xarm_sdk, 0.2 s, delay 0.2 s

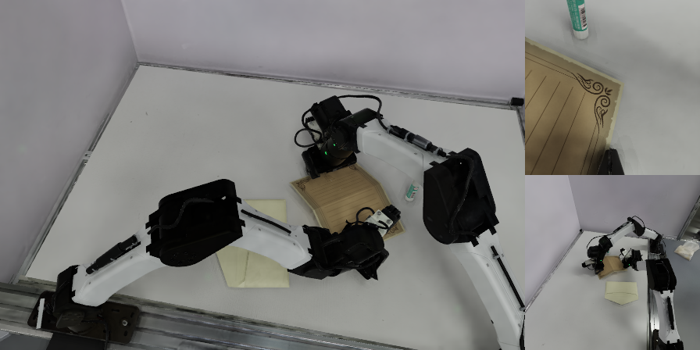R 456 -25 14, 32 20 -93, -54 84 -1, 69. L 259 -164 13, 58 -58 -57, -68 -73 5, 0. Camera -215 9 863, 59 10 -80, 16 -99 0
right.set_servo_cartesian([455.9, -25.2, 14.2, -179.6, 21.8, -146.8])
right.set_gripper_position(632)
left.set_servo_cartesian([259.5, -163.9, 13.3, 175.0, -54.8, -38.5])
left.set_gripper_position(0)

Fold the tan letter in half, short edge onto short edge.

right.set_servo_cartesian([450.9, -29.2, 9.1, -179.7, 20.2, -146.9])
right.set_gripper_position(621)
left.set_servo_cartesian([274.1, -135.6, 4.6, 179.6, -51.8, -41.1])
